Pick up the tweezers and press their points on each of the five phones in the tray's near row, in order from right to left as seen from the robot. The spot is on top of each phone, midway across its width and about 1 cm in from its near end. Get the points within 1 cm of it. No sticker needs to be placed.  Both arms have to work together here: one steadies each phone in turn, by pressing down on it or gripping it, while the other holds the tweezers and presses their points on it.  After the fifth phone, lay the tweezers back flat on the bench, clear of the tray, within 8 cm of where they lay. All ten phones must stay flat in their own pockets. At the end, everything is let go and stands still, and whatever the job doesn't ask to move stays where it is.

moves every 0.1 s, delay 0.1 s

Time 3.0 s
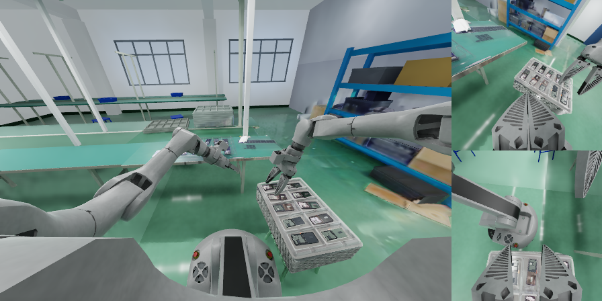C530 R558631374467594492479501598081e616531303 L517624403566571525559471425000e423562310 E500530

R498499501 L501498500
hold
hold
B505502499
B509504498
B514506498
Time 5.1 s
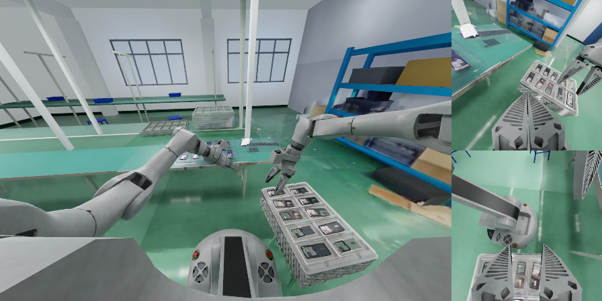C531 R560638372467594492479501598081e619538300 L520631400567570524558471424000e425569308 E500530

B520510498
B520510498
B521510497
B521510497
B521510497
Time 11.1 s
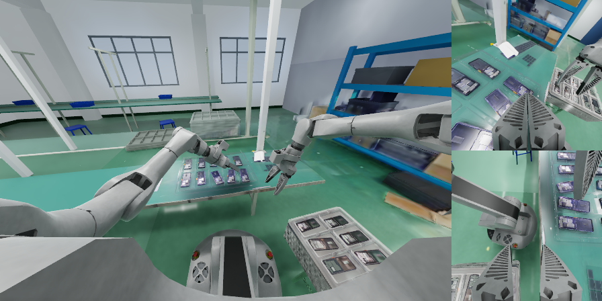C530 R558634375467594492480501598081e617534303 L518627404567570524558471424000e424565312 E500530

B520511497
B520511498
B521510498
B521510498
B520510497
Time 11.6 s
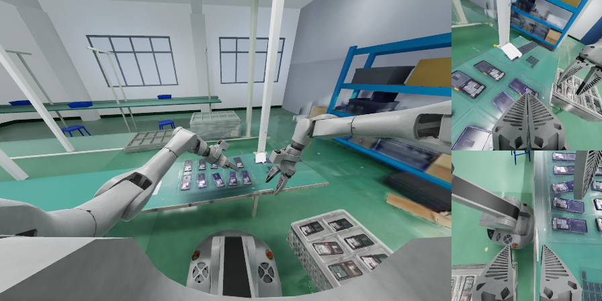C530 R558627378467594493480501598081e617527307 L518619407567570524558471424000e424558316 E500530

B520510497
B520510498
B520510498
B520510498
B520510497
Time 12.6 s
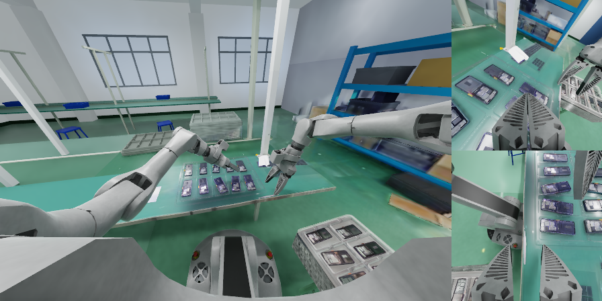C530 R555630374467594493480501598081e614530303 L516622403567570524558471424000e421561311 E500530

hold
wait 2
R498504499500500500484
R497508498499500500484
R495515496499500499469
R493521494498500499476
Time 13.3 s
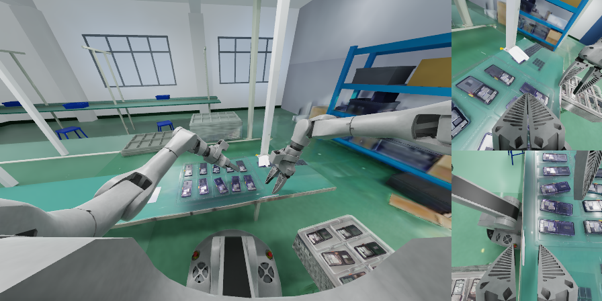C530 R555633374467594493480500598048e614532303 L517624402567570524558471424000e422562311 E500530

R492522493498500499476
R492520493498501500487
R494516494498501500494
R497514495e496499504
R499510496e497497503
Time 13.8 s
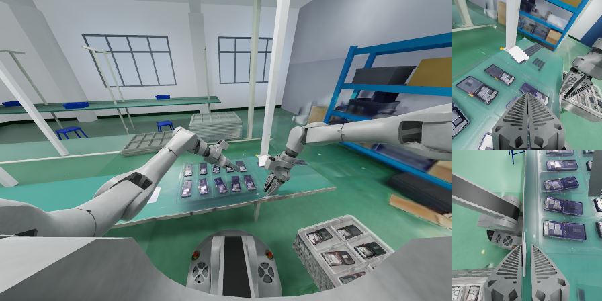C530 R552641371467594490480503598022e613535304 L517624402567570524558471424000e422562311 E500530

R499501503
R498499503
hold
hold
hold
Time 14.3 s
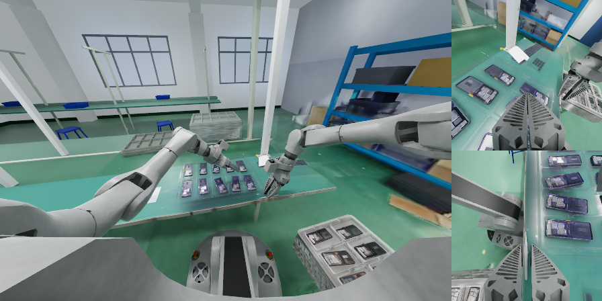C530 R552643371467594490480503598022e612534305 L517624402567570524558471424000e422562311 E500530

R499501501
R499502502
R500503501
R500504500
R500504500
R499504499
R499503499
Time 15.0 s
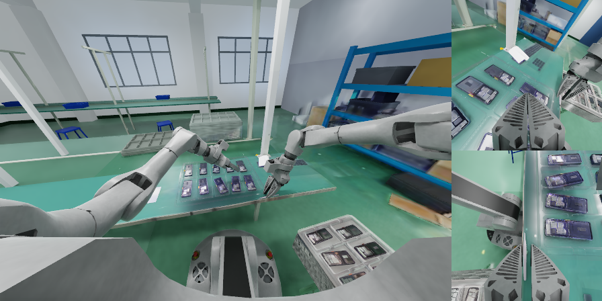C530 R552644372467594490480503598022e611534305 L517624402567570524558471424000e422562311 E500530

R500502499
hold
Re499496502
Re499496502
hold
hold
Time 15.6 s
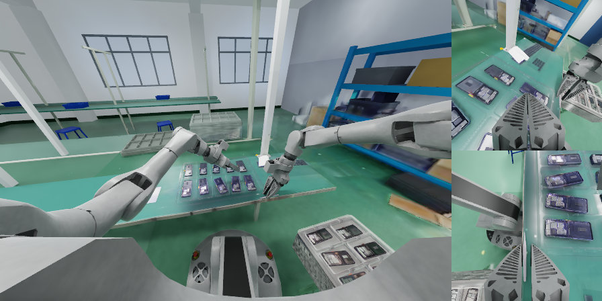C530 R552644372467594490480503598022e611534305 L517624403567570524558471424000e422562311 E500530

hold
R500501499500500500478
R500501499500500500478
R501501499500500500494
R501500499500500500494
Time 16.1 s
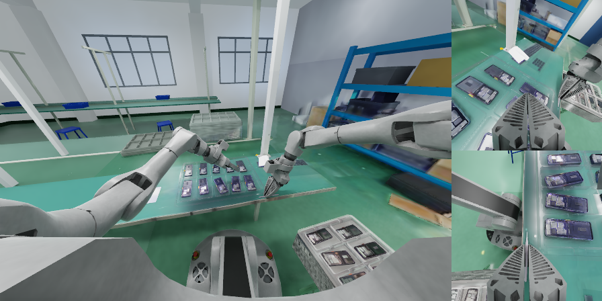C530 R552644372467594491480503598007e611534306 L517624403567570524558471424000e422562311 E500530

R500500500500499500494
hold
hold
hold
hold
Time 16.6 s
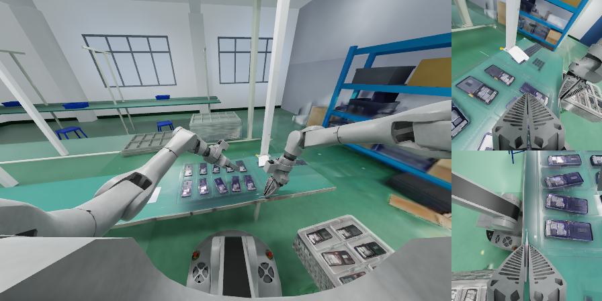C530 R551644372467594491480503598007e611533305 L517624403567570524558471424000e423562311 E500530

R501493500 L503503500
R500485500501499499494 L506505501
R499478505505497496494 L510510502
R499476509508495494494 L514513503
R495479515511493493494 L516515503
R494484518512492492494 L517516503
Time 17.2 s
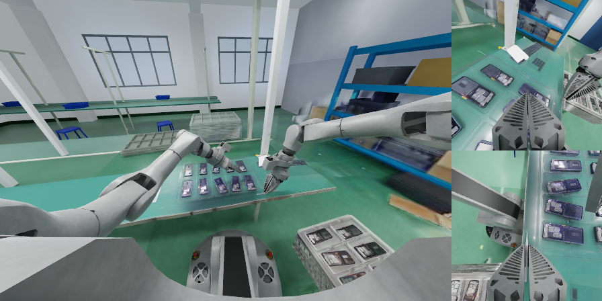C530 R551637373473596495474498597007e612528305 L521628403567570524558470424000e426563312 E500530

R492489519512491492494 L517515504
R490491521512491492494 L517515504
R489493520512491491494 L518514504
R488493520513491491494 L518515503
R488494518513491492494 L515513503
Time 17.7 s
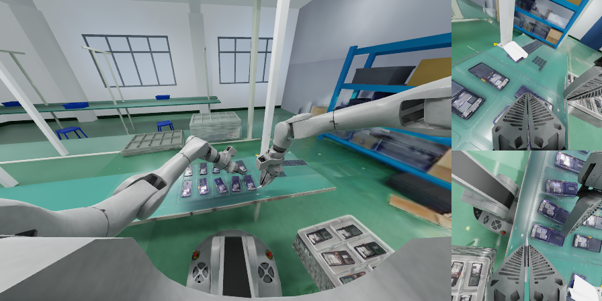C530 R547633383489598514457483588007e610522309 L531636405567570524558470424000e433564313 E500530

R489495516512491492494 L513511503
R491498513512491492494 L507508502
R491501510512491492494 L503506501
R493503505509493494494 L500505501
R495503503506495496494 L500505501
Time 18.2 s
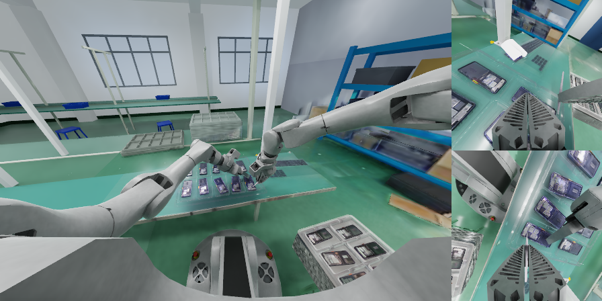C530 R544634388499595532442474577007e606520312 L534640405568570524558470424000e436564314 E500530

R497503503503498498494 L500504501
R498502502 L500503500
R498501502 L500502500
R499500502 L500502500
R499500502
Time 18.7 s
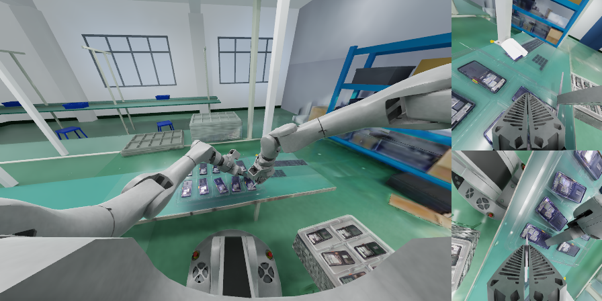C530 R543635388500594534440473575007e605520312 L534640406567570524558470424000e437564314 E500530

R499500502
R499500502
R499500502
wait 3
R501501501
R502502502
R502503502 L500502500
R502504501 L500502500
R501504499 L499502500
R500504498 L498502500
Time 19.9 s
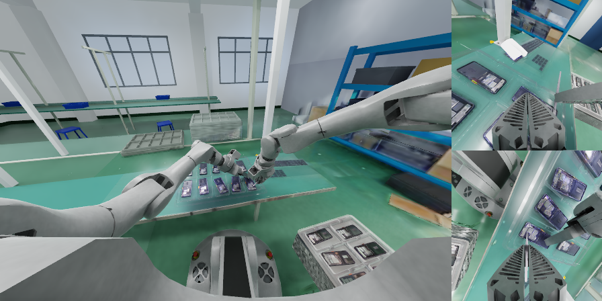C530 R544636390500594535440473575007e605521313 L534640406568570524558471424000e437564314 E500530

R500504498 L498502499
R501504499 L499502499
R501503499 L499502499
R500503498 L499502499
R500502498 L499502499
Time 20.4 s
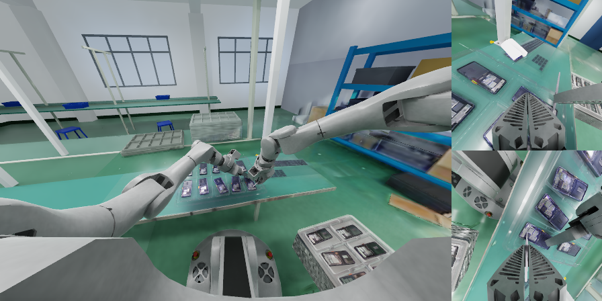C530 R544637390500594534440473575007e605521313 L534640406568570524558471424000e437564314 E500530

R501502498 L499502499
R501502499 L498502499
R501502499 L498502499
L499502499
L499502499
L499502499
L499502499
R500494499 L498497499
R499488499 L498491499
R491483499501499501494 L491487499501499501500
R483481500501498501494 L485485499
R474484499501498501494 L477491496
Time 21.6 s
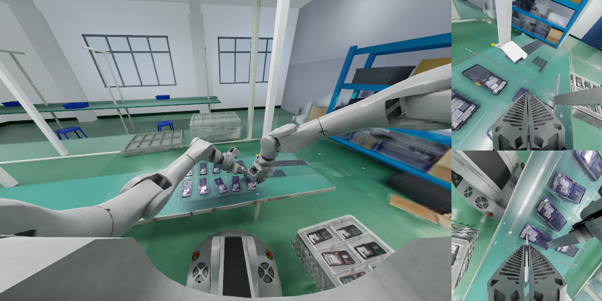C530 R541633389499594535438472574007e604520313 L531636406566570526558473424000e434564313 E500530

R467488498501497501494 L471494495
R464495496500497500494 L469499495500500499500
R464500495500497500494 L469502495501499500500
R469505496500497500494 L474505495
R475508496500497501494 L480508495
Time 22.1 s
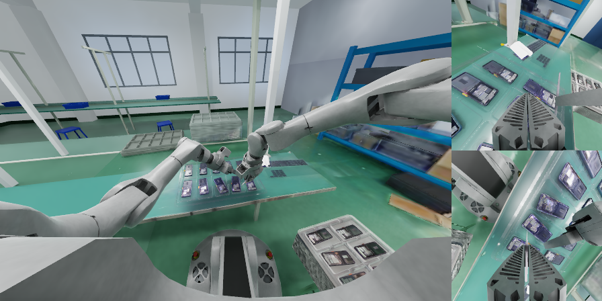C530 R525631388497593536434471569007e597520318 L517636405565570528560474424000e425566309 E500530

R485509498 L489508496
R493508500 L496507498
R497505501 L500505499
R498503501 L500503499
R499500502 L501501498
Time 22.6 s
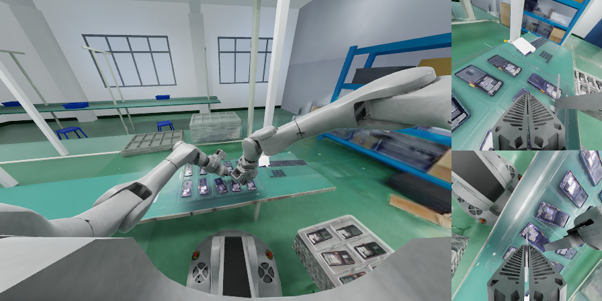C530 R521635387496593535433471568007e594522320 L514639404565570528560474424000e422567307 E500530

R499498502 L502500498
R499498502 L502500498
R499498502 L501499498
R499498502 L501499498
R499498502
R499498501
hold
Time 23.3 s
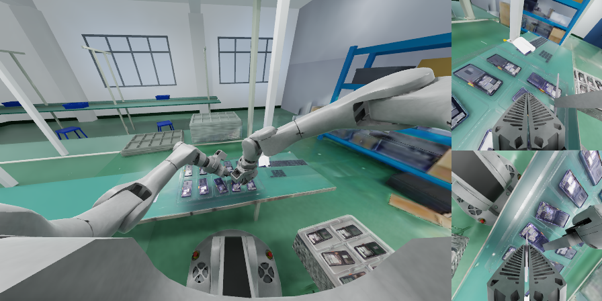C530 R521635387496593536433471569007e593523320 L514639404566570527559474424000e422567307 E500530

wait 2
R500501501 L500502500
R499502501 L500503500
R499504500 L500504500
R499505500 L500504500
R500505500 L499504500
R500504499 L499503500
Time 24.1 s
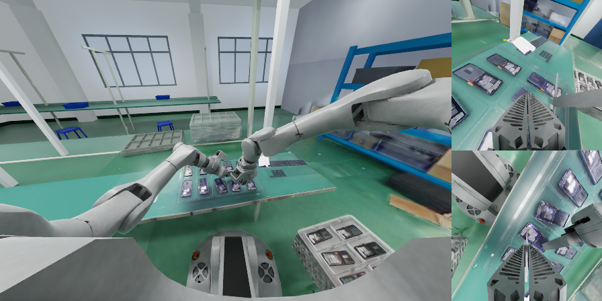C530 R521636388496593536434470569007e593523320 L514640404566570527559474424000e422567307 E500530

R500504499 L499503500
R500504499 L500502500
R500503499 L500502500
R501503500 L499502500
R501502500 L499502500
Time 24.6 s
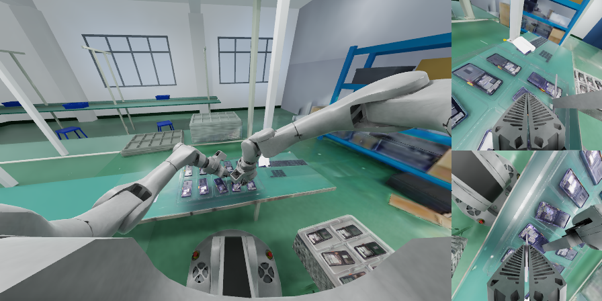C530 R520637388495593536434470569007e593524320 L514640404566570527559474424000e422567307 E500530

R501502499 L500502500
R501502499
L499502500
L499502500
L499502500
L499502500
L499502500
L499502500
R500502500 L499502500
R500501500 L499502500
R500501499
L499502500
L499502500
L499502500
hold
L499502500
L499502500
R500494499 L499496500
R500488499500499500494 L498490500
R493482499501498499494 L489487498
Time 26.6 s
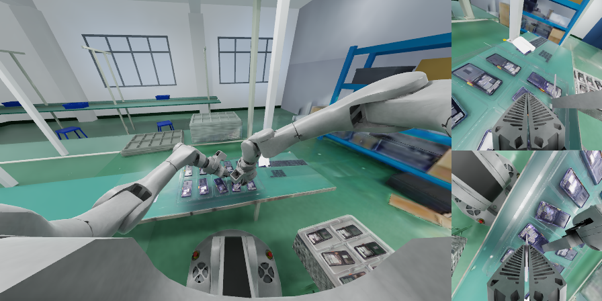C530 R520636387495593536433470568007e592523320 L514640403566570527559474424000e421567306 E500530

R487479500501498498494 L481484498
R478482500502497498494 L469489496500498500500
R472486499503497499494 L462494494
R470493497502497499494 L459501492500498500500
R469497496502497498494 L458503493
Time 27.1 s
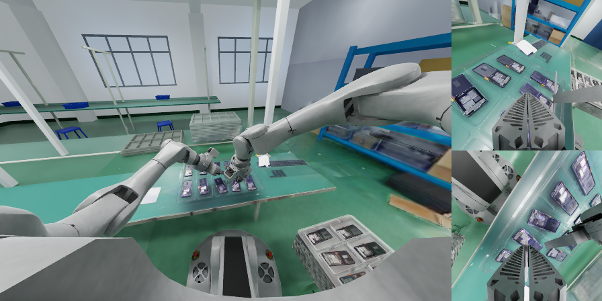C530 R510630387496592539429470563007e586521323 L499634402566569529561474425000e413566302 E500530

R474503497502497498494 L466508494
R478506497502497498494 L472509496500499500500
R487507499 L483509498
R494508500501499499494 L492509499
R498505502 L499506500
